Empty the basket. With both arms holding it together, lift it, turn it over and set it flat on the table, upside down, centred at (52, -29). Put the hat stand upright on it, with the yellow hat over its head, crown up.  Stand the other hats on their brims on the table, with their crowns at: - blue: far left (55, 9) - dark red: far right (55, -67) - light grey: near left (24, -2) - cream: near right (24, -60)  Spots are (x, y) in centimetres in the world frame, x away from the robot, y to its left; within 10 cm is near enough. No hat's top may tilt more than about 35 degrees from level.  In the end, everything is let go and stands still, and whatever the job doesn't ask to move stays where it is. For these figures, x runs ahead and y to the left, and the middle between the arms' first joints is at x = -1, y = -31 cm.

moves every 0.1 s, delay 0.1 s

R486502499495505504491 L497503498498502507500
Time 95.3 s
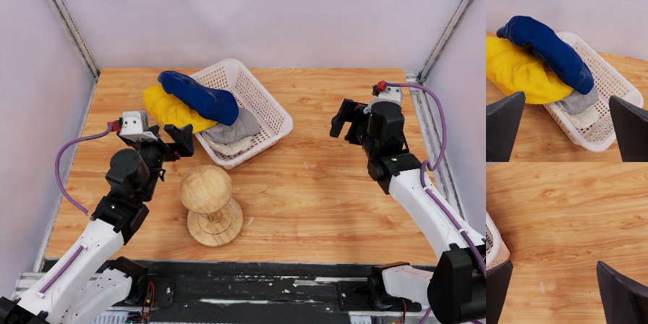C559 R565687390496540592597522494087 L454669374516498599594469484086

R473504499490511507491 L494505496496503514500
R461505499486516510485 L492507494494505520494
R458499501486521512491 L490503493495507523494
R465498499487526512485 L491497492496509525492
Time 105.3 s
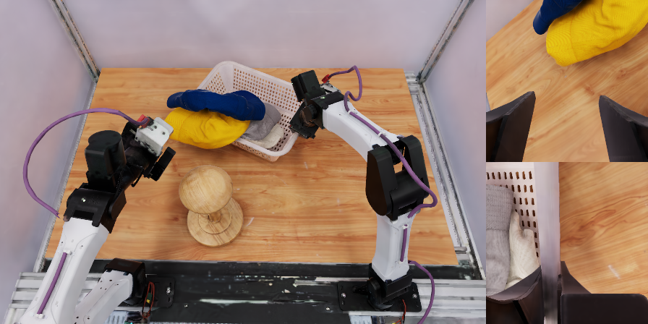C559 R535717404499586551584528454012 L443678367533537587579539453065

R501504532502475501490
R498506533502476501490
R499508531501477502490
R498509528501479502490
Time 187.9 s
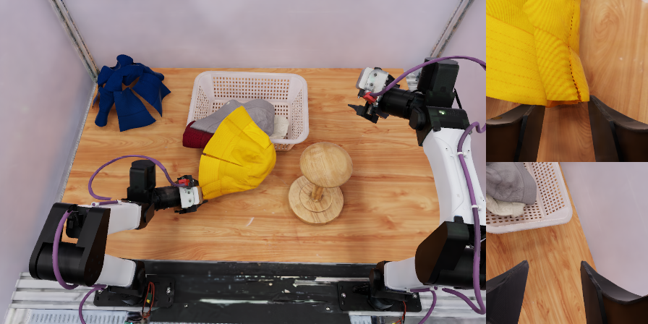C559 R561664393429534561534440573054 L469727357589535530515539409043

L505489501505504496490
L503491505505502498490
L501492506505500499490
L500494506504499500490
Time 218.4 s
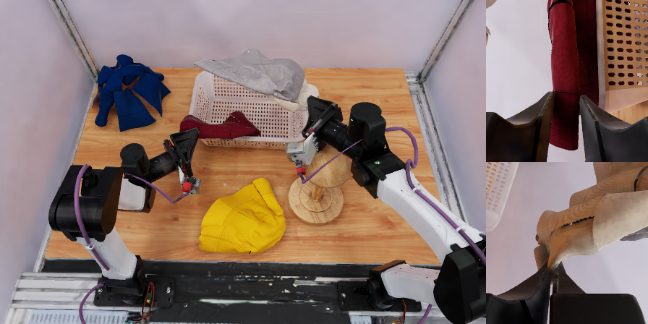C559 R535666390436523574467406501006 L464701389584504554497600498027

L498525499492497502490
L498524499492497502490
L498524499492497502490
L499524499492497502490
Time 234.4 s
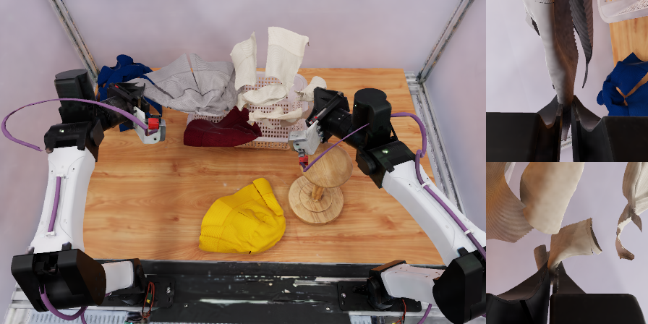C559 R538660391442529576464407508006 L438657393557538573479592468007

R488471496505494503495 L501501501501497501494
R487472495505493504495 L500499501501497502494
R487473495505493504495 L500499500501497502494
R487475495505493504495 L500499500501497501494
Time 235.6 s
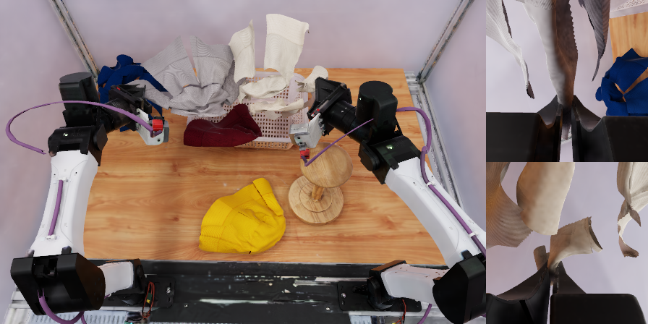C559 R537652392440524577466406503007 L437658393554539575478592468007

R493501496500496501495
R495501497
R497502498
R498503499 L502500500
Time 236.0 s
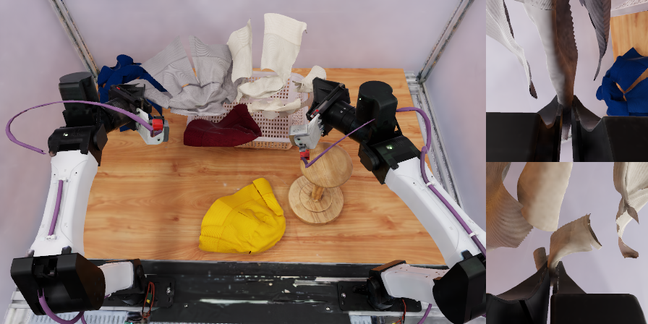C559 R536652391438523575467406502007 L437657393553538575479592468007

R500503500 L502501500
R501503500 L502501500
R502503501 L502501499
R502504501 L502501499
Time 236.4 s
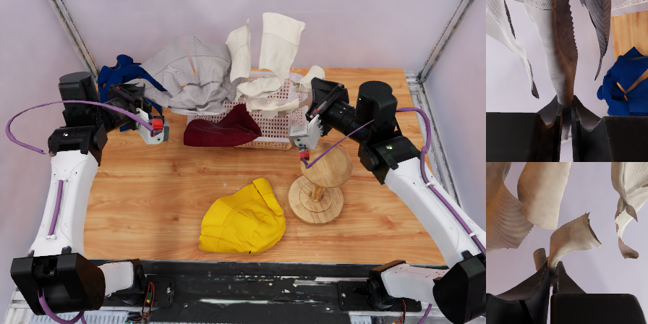C559 R535652390436522574468405501007 L437657393553538576478593469007

R502504501 L502501499
R502504501 L502501499
R502504501 L502501499
R502503501 L502501499
R502502501 L502501499
R502502501 L502501499
R502502501 L502501499
R502498501 L503506499
R501494501 L505511499
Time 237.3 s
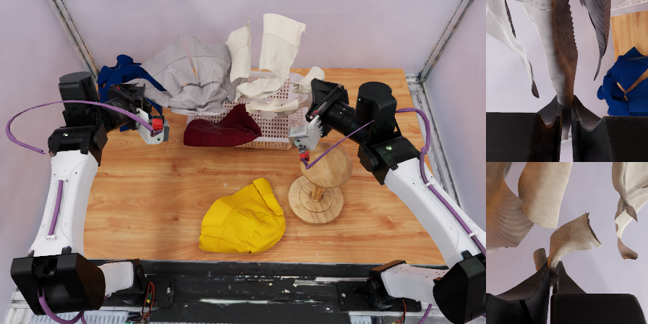C559 R535652390436523574467405501007 L437657393553538576478592469007

R501490501 L506516499
R502487501 L506515499
R502486501 L505505500
R501483501 L505499500504500500494
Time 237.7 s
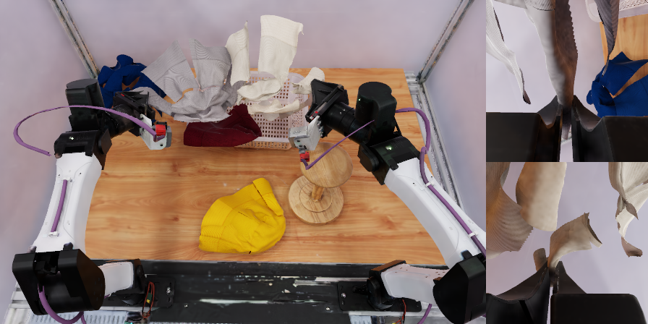C559 R535652390436523574467406502007 L438665393554541573479591465007

R501483501 L505496501505500500494
R501485501 L505498501505500500494
R501487501 L504498501504500500494
R501487502 L503498500504499501494
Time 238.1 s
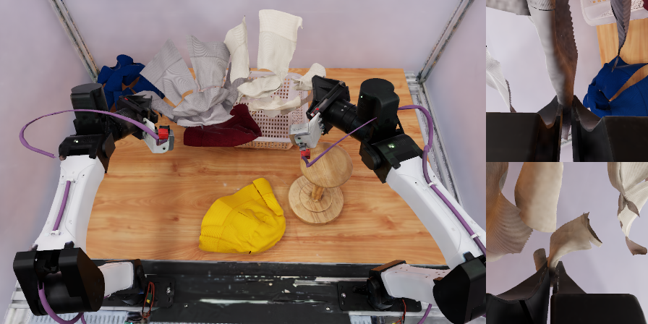C559 R535649390436522574468405501007 L439668393555540573479591466007

R501486502 L503498500504499501494
R501487502 L502499500503499501494
R501489503 L501497501503498501494
R501491503 L499496501503498501494
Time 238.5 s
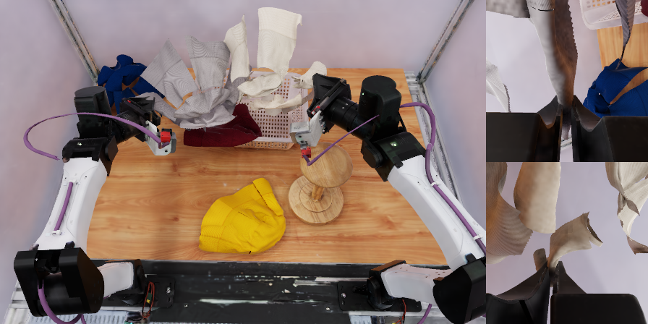C559 R535648390436523574467405501007 L440669393556539573479592467007

R501492503 L499495501502498501494
R501493503 L499495500502498501494
R501492503 L499494500502498501494
R500494503 L499494500502498501494
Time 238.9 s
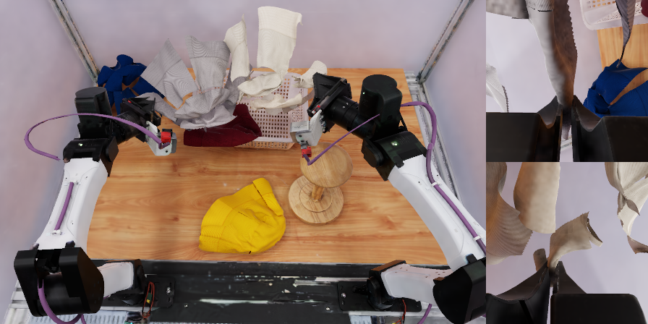C559 R535646390436522574468405500007 L440669393556539573479592467007

R500502503 L499494500502498501494
R500510504497502498495 L498495500502498501494
R500510504497501498495 L499497501
R501509503497501498495 L500497501
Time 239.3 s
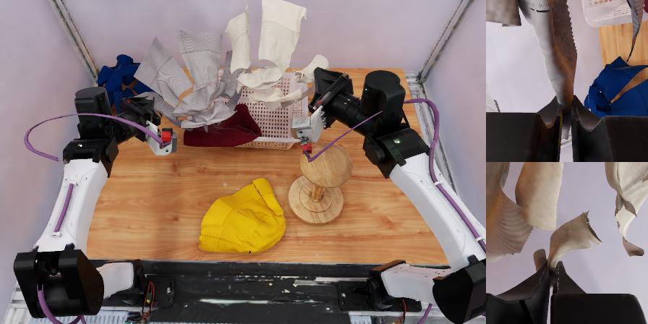C559 R535644390436521574468405500007 L440668393554539575479592467007

R501505501 L502498500
R501503500 L502498500
L502497500
L502497500
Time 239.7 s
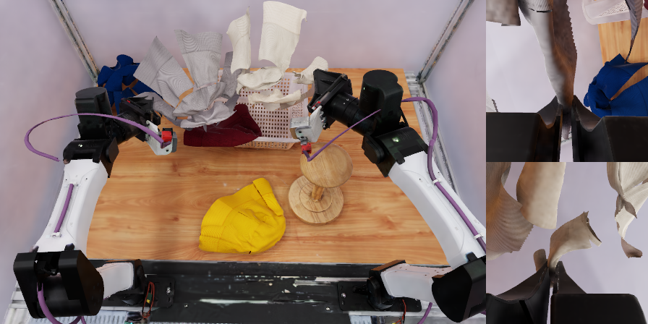C559 R535645391437523574467406502007 L440669393553539575479592467007

L502497500
L502497500
L502498500
L502498499
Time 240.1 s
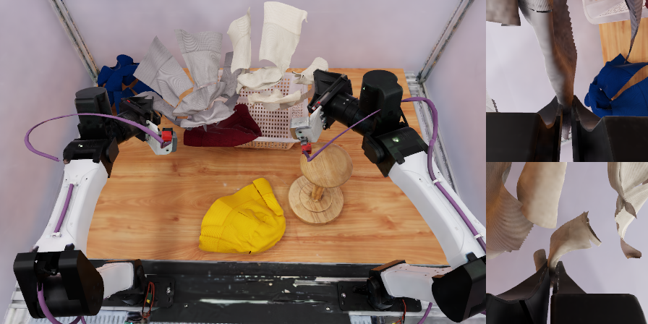C559 R535645391437523574467406502007 L440668393553539575479592467007

L502498499
L502499499
L502499499
L502499499
L502499499
R510505500 L494491500498498497494
R521509500 L486482500496496494494
R535509498497504503495 L480478497494492491494
R546508496494508505495 L474476495492489489494
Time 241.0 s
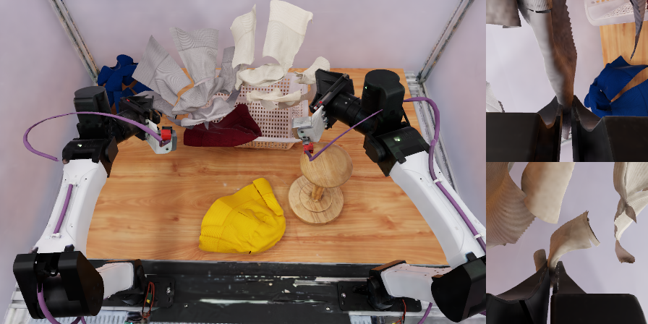C559 R537646391437524574467406502007 L440666393554537575482593467007

R542504495495510504495 L476489495491489492494
R552501497493515506495 L474498491488485491494
R560503500490520506495 L469501489486481490494
R560506503489521505495 L468501490487480491494
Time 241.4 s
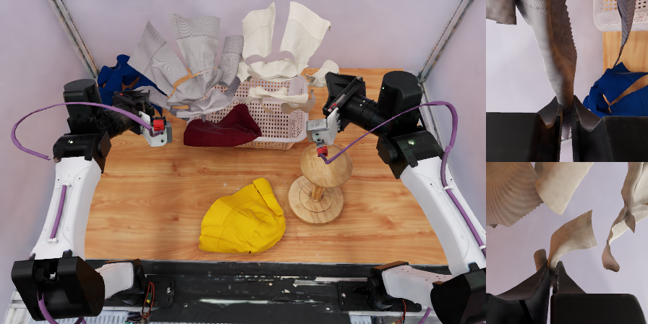C559 R543645388434523572472404505007 L440661391557535574492592462007

R564504500489524506495 L465500490488477490494
R564501496489524507495 L463499490488475490494
R560500495491523507495 L463500492489476492494
R558501492489525508495 L462502489488474490494
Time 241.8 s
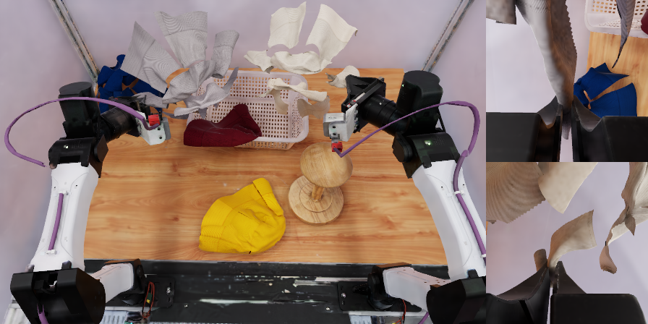C559 R555647388441527576479404518007 L438660387554536576507588454007

R553505489487526509495 L461504488487472488494
R551511485484528511495 L461505485486470486494
R553514483483531512495 L461508482486468485494
R556517480482534512495 L463513481485468485494
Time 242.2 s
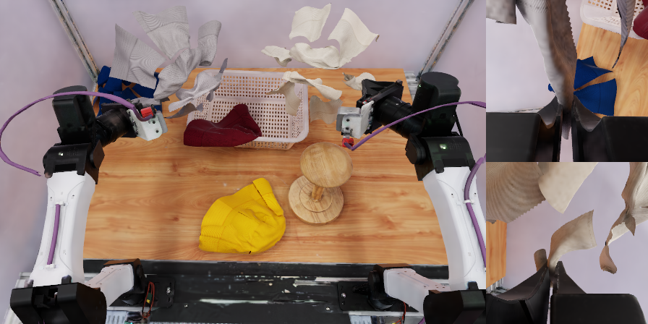C559 R562647384447530579491405530007 L435659382548536580525582448007

R557519479482536512495 L464519481483467484494
R556520478483536512495 L467526480482467484494
R556521477484537512495 L469531480481466484494
R556521476485537512495 L471533479482466485494
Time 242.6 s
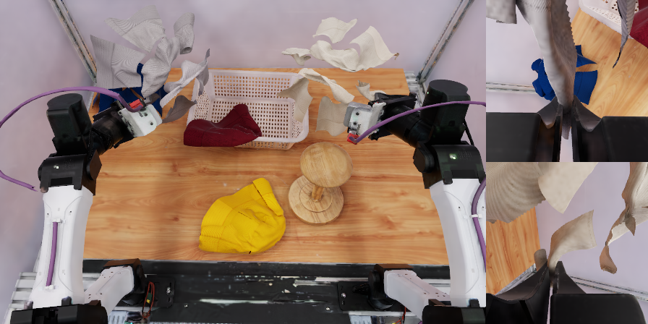C559 R569650378457537583509411545007 L432660376539536585548571448007

R556523475485538512495 L474532478483466485494
R556525475486538512495 L474531478485466485494
R556527474486539512495 L473530477486465485494
R555529473486539512495 L473529477487465485494
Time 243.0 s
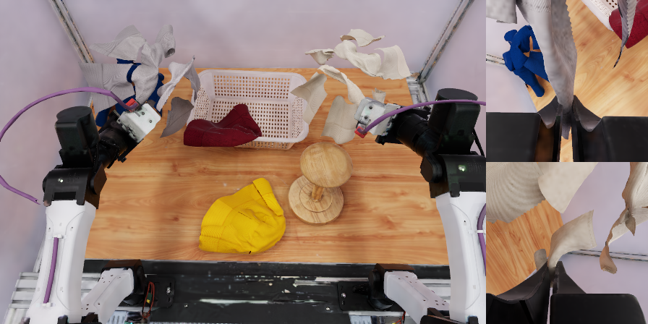C559 R575653372469542586530419550007 L432667370529542586568554451007

R555531472486539512495 L474528477488465486494
R554534471486539512495 L474528478489464486494
R554535471487539512495 L474528478489464486494
R552535470488540512495 L473528478490463486494
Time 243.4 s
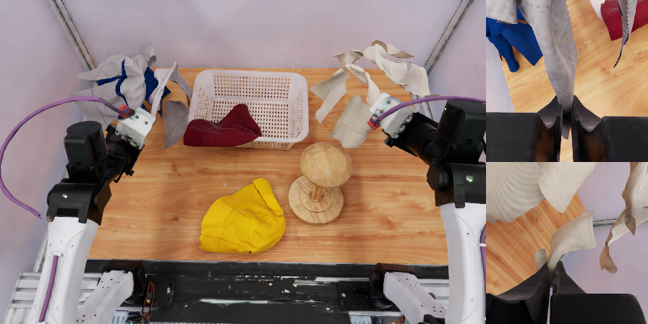C559 R583656365482546587552430548007 L433672363520545587585537462007

R550534469489540512495 L473526477491463487494
R548534469490540512495 L473526477492463487494
R546535468491540511495 L473526477493462487494
R543541465491536508495 L472525479494463489494
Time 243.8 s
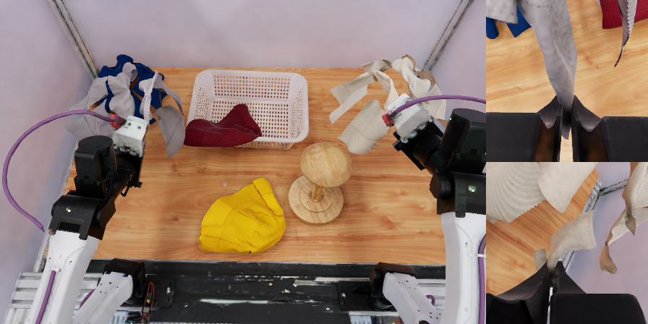C559 R589662359495551586572442539007 L434678356510548587596518478007

R539546462491531505495 L472523481495464490494
R536545463492526503495 L472520485495467493494
R532545463492524501495 L471521485496469495494
R528546465492522501495 L472522484496470496494
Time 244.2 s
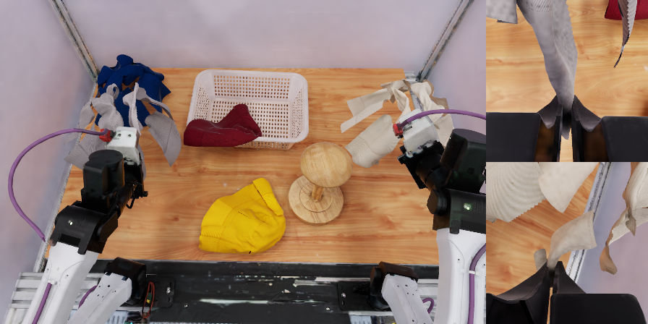C559 R593672351504556583582451528007 L434683350502551586600502497007

R525546468492521500495 L473522484496473498494
R525548466491521501495 L474527481496476500494
R525549465491522500495 L475532479496479503494
R525546467492521500495 L474534479495481505494
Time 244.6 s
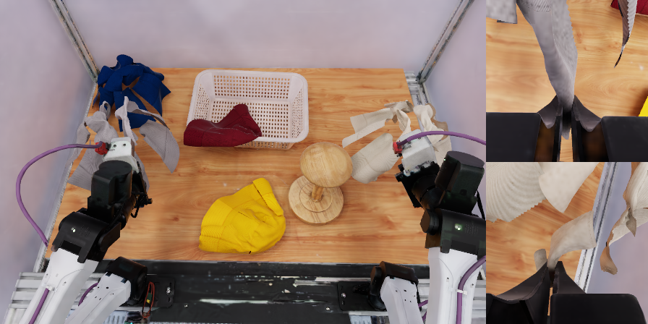C559 R594682344507559581586456524007 L435690346497554584599492508007

R523548465491521500495 L475535479495482506494
R524546466491521500495 L474532482496482506494
R523544468491521500495 L474531483497483507494
R522538473491519499495 L472522488498484508494
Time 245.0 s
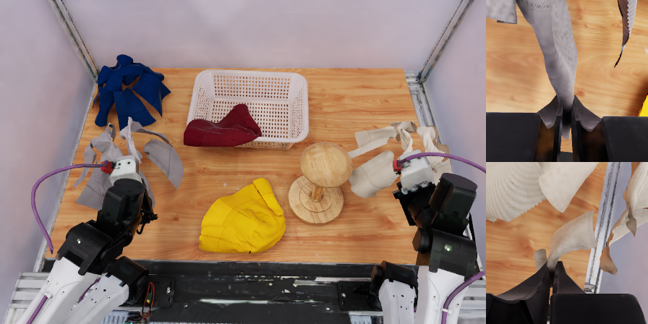C559 R594692336512560579589459518006 L437700339498558582599489511007

R521527479493516498495 L471519491498484508494
R521519484494515497495 L472516492499484509494
R521516487494514496495 L473516492499485509494
R519516488494512496495 L473515493499486510494
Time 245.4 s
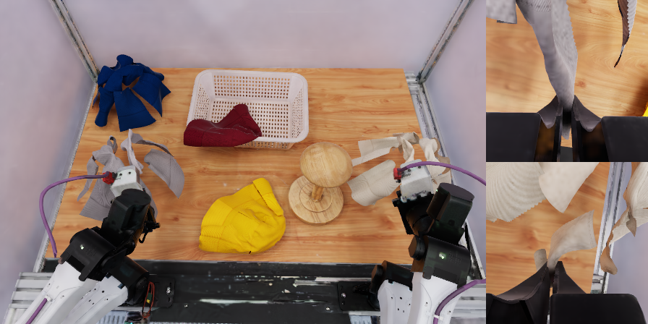C559 R595696333514562577591461515006 L437706336498560580598486513007

R520516488493513496495 L471512495500485510494
R520516488493513496495 L470510496500485511494
R518513489494512496495 L472509496501487511494
R517508491496510496495 L471509497501487511494
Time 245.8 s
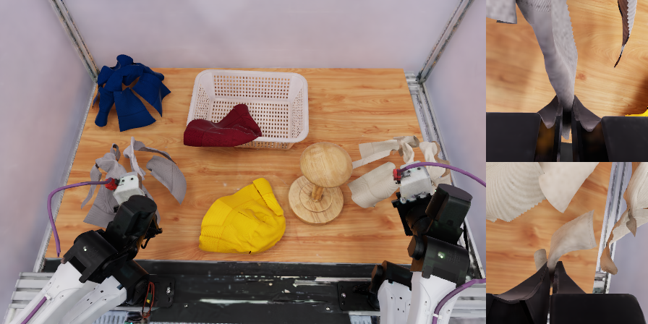C559 R596698332516564575591461514006 L438710334498562578598485515007

R514503493497508496495 L471508497501487512494
R510500495499506497495 L470505499501487512494
R505499497499502498495 L471503500501487513494
R502499499 L470502502502487513494
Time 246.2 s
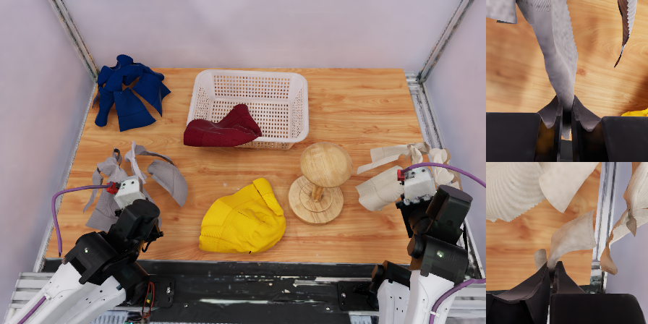C559 R599700330523566572591459507006 L439712333498563578597484516007

L470502502502488513494
L469502502502488513494
L470501502502488513494
L472500502502489512494
